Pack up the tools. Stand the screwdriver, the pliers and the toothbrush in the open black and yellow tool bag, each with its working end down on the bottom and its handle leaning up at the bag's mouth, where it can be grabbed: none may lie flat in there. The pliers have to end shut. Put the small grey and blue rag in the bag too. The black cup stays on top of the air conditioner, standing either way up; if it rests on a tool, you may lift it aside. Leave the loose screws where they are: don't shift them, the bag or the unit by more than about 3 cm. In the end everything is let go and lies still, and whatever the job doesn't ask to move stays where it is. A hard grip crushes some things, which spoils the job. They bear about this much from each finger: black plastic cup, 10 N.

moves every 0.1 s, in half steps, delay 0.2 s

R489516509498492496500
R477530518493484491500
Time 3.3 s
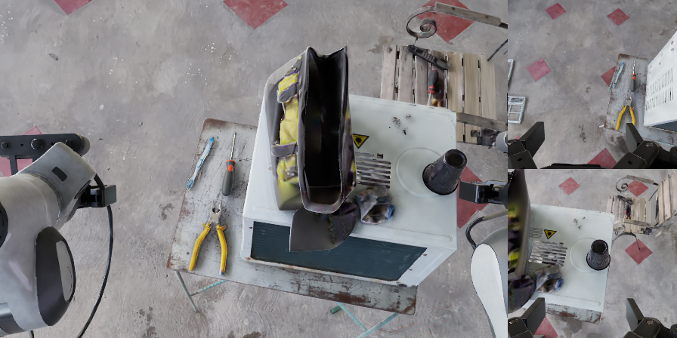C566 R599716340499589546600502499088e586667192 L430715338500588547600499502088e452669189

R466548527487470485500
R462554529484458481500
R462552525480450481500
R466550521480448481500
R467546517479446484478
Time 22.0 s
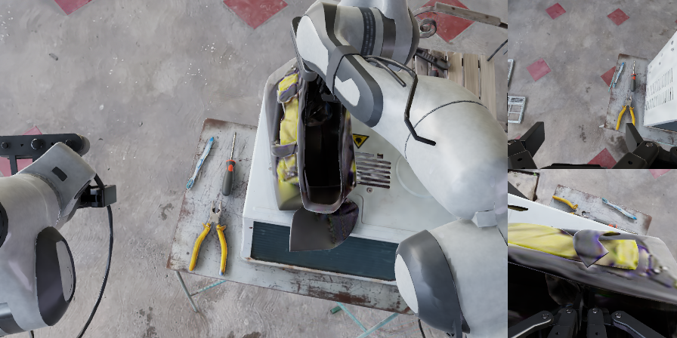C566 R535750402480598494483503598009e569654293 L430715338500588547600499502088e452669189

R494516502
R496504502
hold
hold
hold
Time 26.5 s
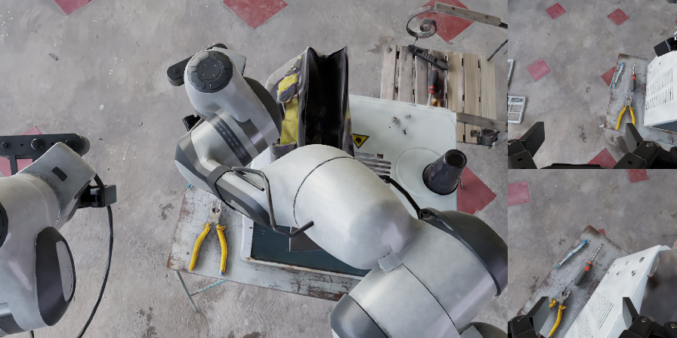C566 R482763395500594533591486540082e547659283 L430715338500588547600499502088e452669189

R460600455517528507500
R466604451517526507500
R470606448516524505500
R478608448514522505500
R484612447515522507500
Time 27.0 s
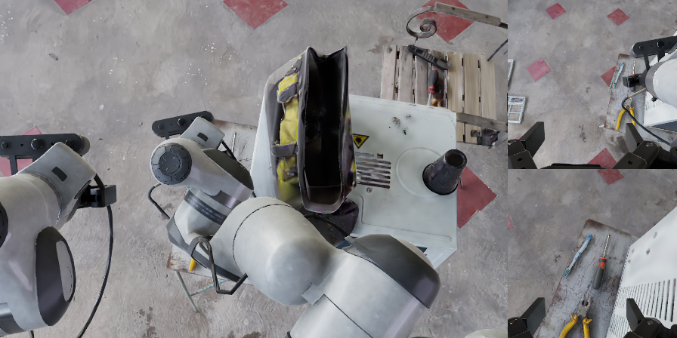C566 R471791382506589544598487512088e530670277 L430715338500588547600499502088e452669189

R496616448513518507500
R502618448510516505500
R510618449508514505500
R516616455508512505500
R517596467506508506500
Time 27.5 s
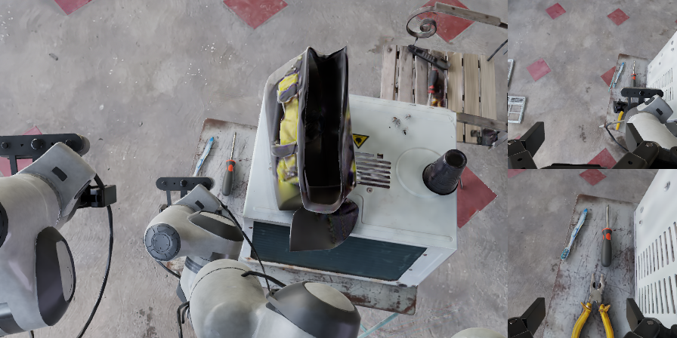C566 R469821368511585552599491494088e514689267 L430715338500588547600499502088e452669189

R518574474504506504500
R507530489
R500508498
R498496502
hold
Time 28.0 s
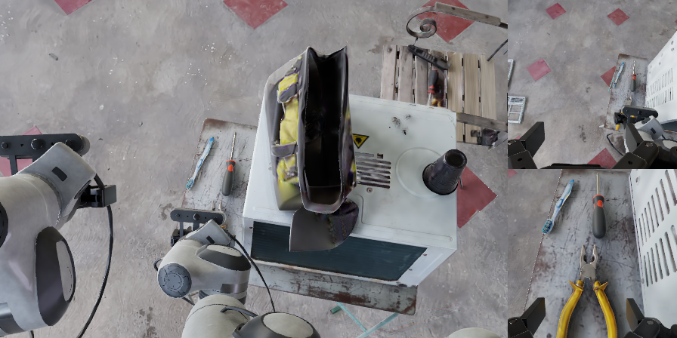C566 R473840360512583555599494488088e507704260 L430715338500588547600499502088e452669189

hold
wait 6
R502526504
R503550508
R501566514
R499560512
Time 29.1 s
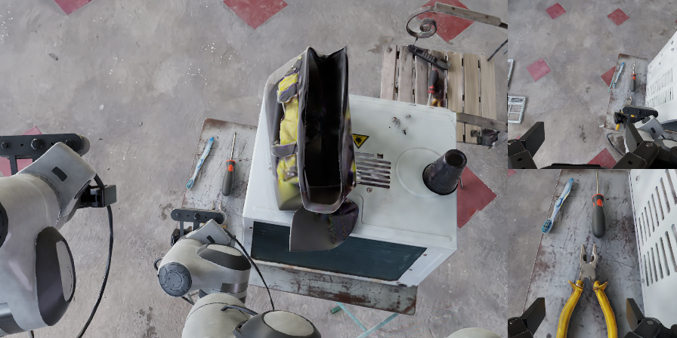C566 R473843361512583554599494487088e507705261 L430715338500588547600499502088e452669189

R498540506
R498530504
R498522504
R498518504
R498510504
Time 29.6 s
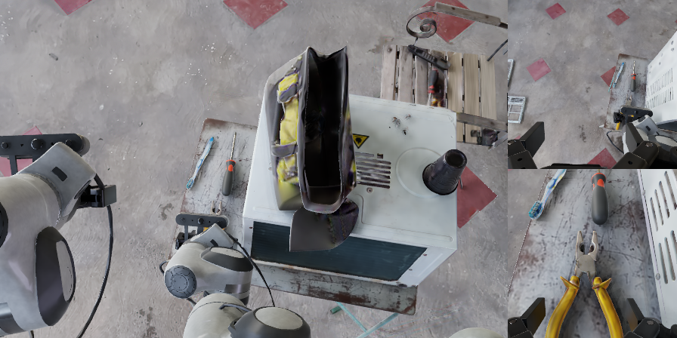C566 R474855362512583555599494487088e506716264 L430715338500588547600499502088e452669189

R498506502
R498504502502500500462
R500504500502500500462
R500502502502500500464
R498500502502500500474
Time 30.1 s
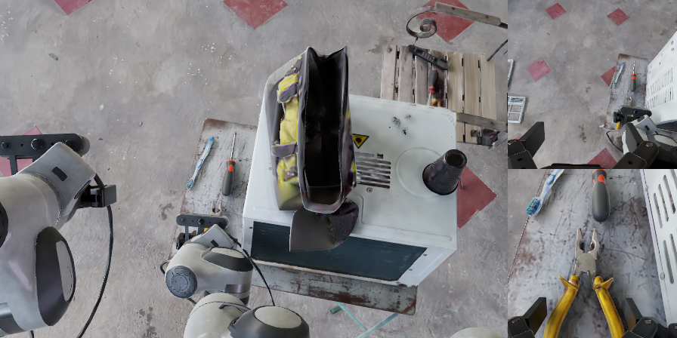C566 R474857363512583555599494487081e506718264 L430715338500588547600499502088e452669189

R500502502500500500484
R496502500500500500494
R496504498
R496504498
R496502498
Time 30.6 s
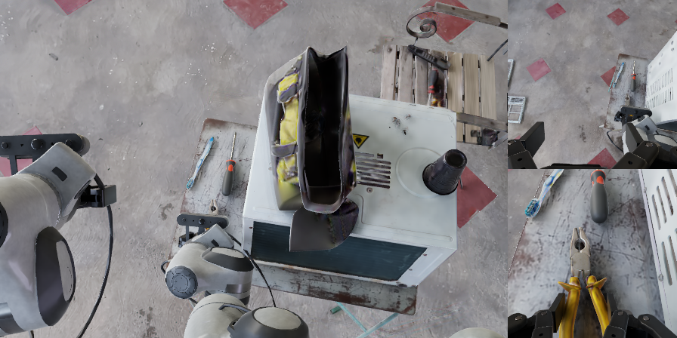C566 R475856363512583555599494487050e506718264 L430715338500588547600499502088e452669189

R496502498
R496502498
R496502498
R496502498
R496502496500500502534
R496504494498500502534
R494506472492500503532
R501504458486502501522
R502500444480502500513
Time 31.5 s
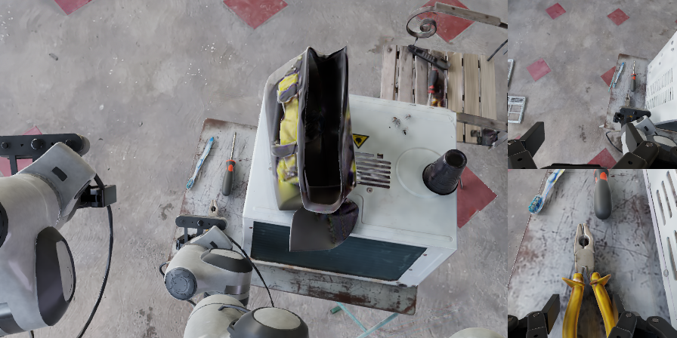C566 R473858361511583554599495488066e506717265 L430715338500588547600499502088e452669189

R503502440476502500500
R503502458482500501500
R509500481492500501500
R510500495498500498460
R506498496500500498460
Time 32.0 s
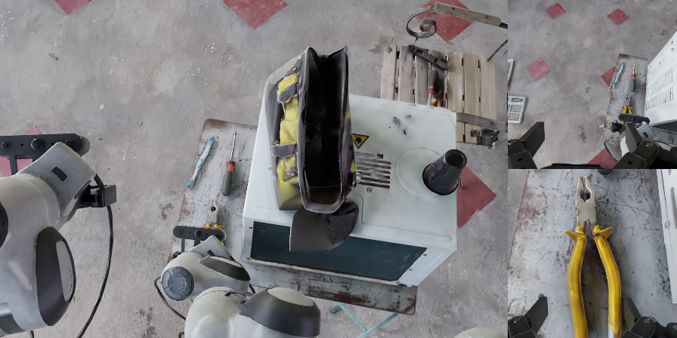C566 R471859348510591540599495487084e508710269 L430715338500588547600499502088e452669189

R506496504500500498460
R506496506500500498460
R504496504500500500460
R504496504500500500460
R504496504500500500460
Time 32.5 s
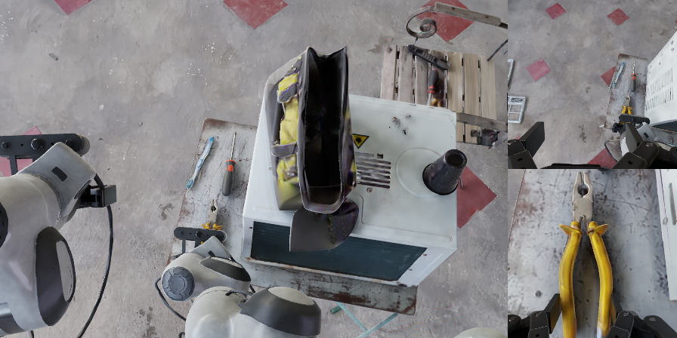C566 R472859347510591540599494488058e508709270 L430715338500588547600499502088e452669189

R504496502500500500460
hold
hold
hold
hold
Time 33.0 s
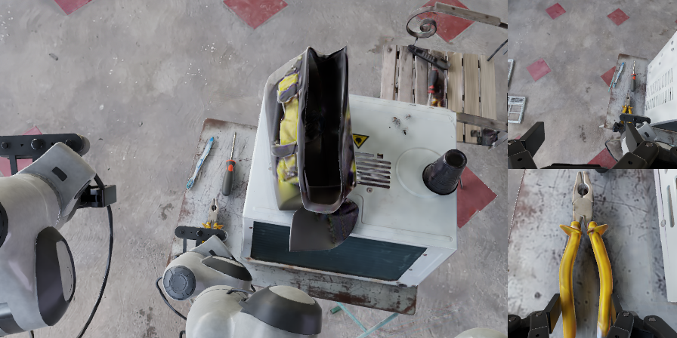C566 R472859348510591540599495488058e508708270 L430715338500588547600499502088e452669189

R500482498
R498466498
R498438494
R499426492
R502452494
R502486498
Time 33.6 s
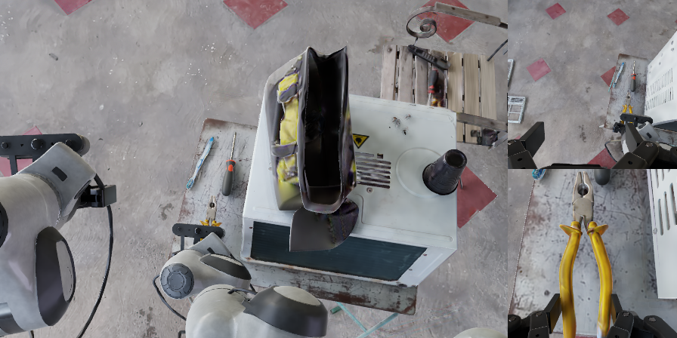C566 R471850347509591540599495488058e509703268 L430715338500588547600499502088e452669189

R502512502
R498506502
hold
hold
hold
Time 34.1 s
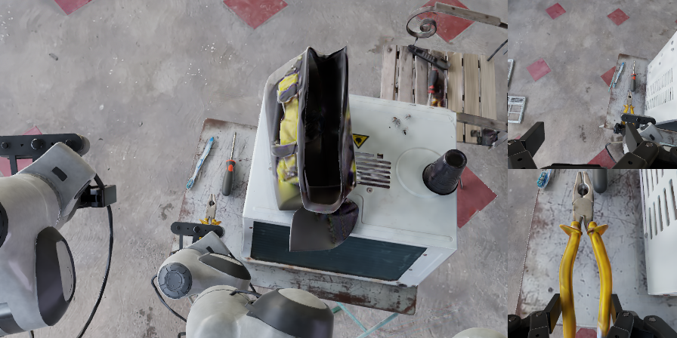C566 R471846346510591540599495488058e510697266 L430715338500588547600499502088e452669189

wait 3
R500468494
R499434488
R504384478
R510364473
R516358477500500494490
R523360482497500492490
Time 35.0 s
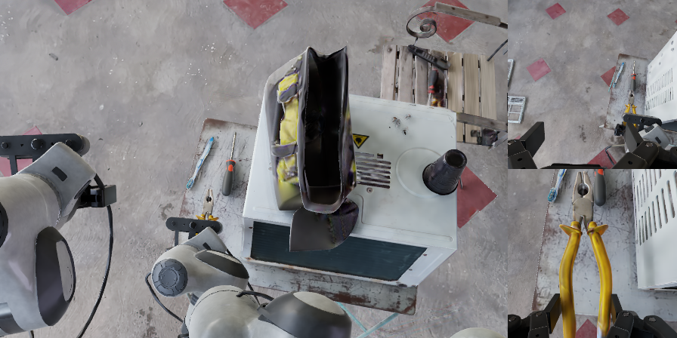C566 R471830344509591540599495487058e516685263 L430715338500588547600499502088e452669189

R527362490495498490490
R533362491495496490490
R540366497495494486490
R542370497493490485490
R548376504490488481490
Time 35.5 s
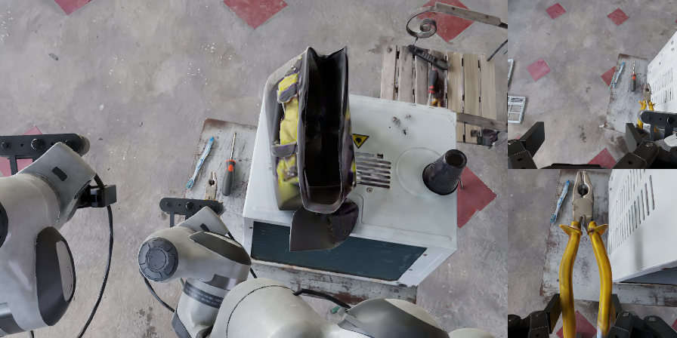C566 R476797341514592537599489489058e533661257 L430715338500588547600499502088e452669189

R553378510490486481490
R557382513488486479490
R557384511488484479490
R564388517486484477490
R564390519484482477490
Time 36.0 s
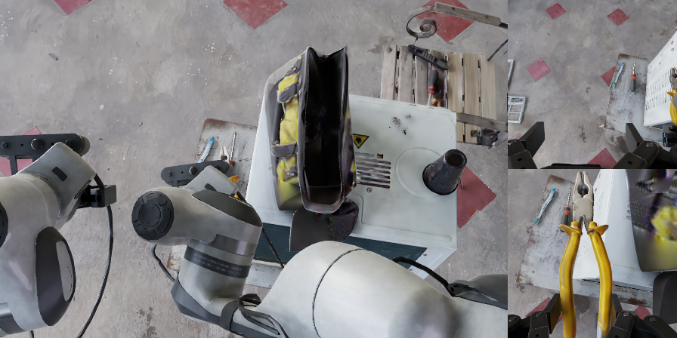C566 R490762342527592530596471503058e559646261 L430715338500588547600499502088e452669189

R566394519482480475490
R566396521482480475490
R568402519480480474490
R568406523476478474490
R568408523474476474490
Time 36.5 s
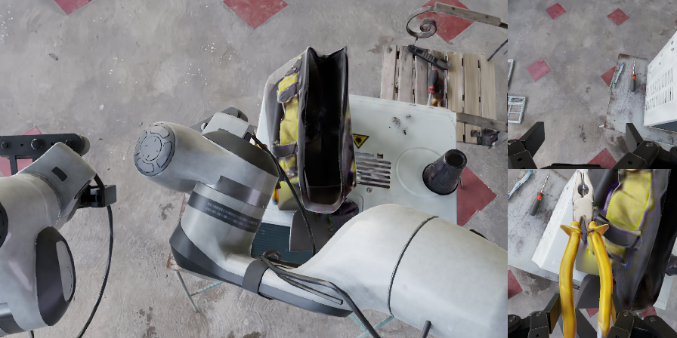C566 R508734347542588521585454526058e572643265 L430715338500588547600499502088e452669189

R570410524474476474490
R572418526472476474490
R572422528470476474490
R573430530466474473490
R571436530462472473490
